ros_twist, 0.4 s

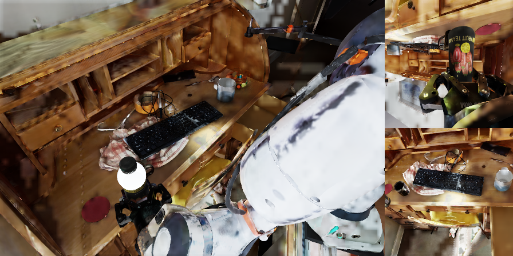R 558 168 167, 70 -66 -26, 69 73 -1, 67. Camera 297 453 750, 22 -68 -70, -95 -32 0

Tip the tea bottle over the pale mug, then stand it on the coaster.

twist: {linear: {x: 0.001, y: 0.001, z: -0.001}, angular: {x: 0.00, y: 0.00, z: 0.00}}
gripper: {position: 0.027}
